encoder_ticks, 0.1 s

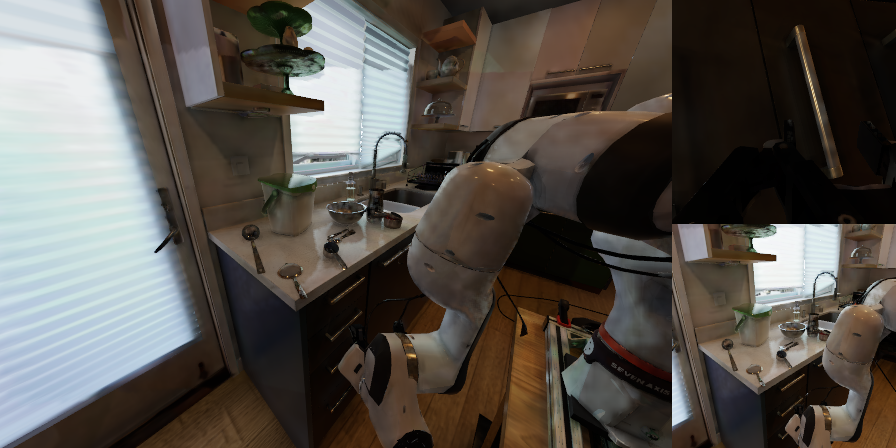R joints 49 50 -7 -119 -95 118 78, 516 184 -192, 74 -55 -38, -31 22 -93, 51. Camera 234 582 377, 62 -69 -37, -74 -67 1
2601,2612,1970,690,972,3392,2938,51

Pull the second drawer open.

2615,2668,1951,716,929,3369,2881,52
